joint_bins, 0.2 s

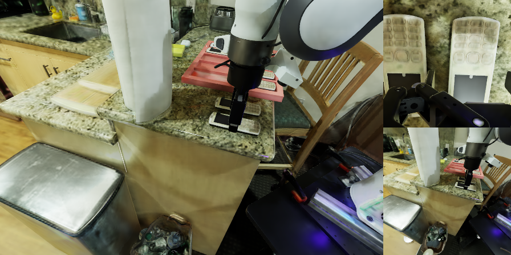R joints 22 -10 22 -144 4 134 -6, 316 309 16, -1 -1 -100, -72 69 0, 88. Camera 31 608 335, 64 -38 -66, -46 -88 6

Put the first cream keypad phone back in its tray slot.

127 128 130 128 127 129 130 255
